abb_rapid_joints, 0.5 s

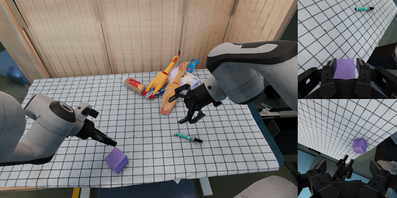R joints 24 -23 -31 -153 44 120 -12, 379 -145 257, 1 76 -65, -91 -26 -32, 85. L joints -4 -14 2 -161 -54 131 37, 337 127 146, -4 -61 -79, -66 -58 48, 41. Camera -49 -26 826, 66 -3 -75, -8 -100 -3
T_ROB_R: MoveAbsJ [23.5,-23.5,-31.3,-153.2,44.3,119.6,-11.5], vmax, fine, tool0;
T_ROB_R: g_MoveTo 85.0;
T_ROB_L: MoveAbsJ [-4.4,-14.5,1.6,-161.3,-53.7,131.5,36.9], vmax, fine, tool0;
T_ROB_L: g_MoveTo 40.6;

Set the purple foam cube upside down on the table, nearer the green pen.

T_ROB_R: MoveAbsJ [23.2,-23.7,-31.0,-153.7,44.2,119.8,-11.5], vmax, fine, tool0;
T_ROB_L: MoveAbsJ [-5.5,-20.5,-16.0,-168.1,-37.8,147.3,10.8], vmax, fine, tool0;
T_ROB_L: g_MoveTo 85.0;
